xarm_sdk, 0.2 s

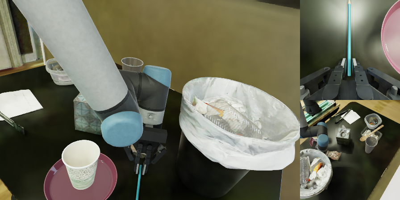R 441 -287 23, -25 -18 -95, -59 81 0, 13. Camera 128 -482 507, 70 46 -54, 63 -77 15
arm.set_servo_cartesian([441.2, -286.6, 22.8, 179.8, -18.1, -143.8])
arm.set_gripper_position(130)

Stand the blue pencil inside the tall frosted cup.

arm.set_servo_cartesian([441.3, -286.7, 25.1, 179.8, -18.0, -143.9])
arm.set_gripper_position(0)
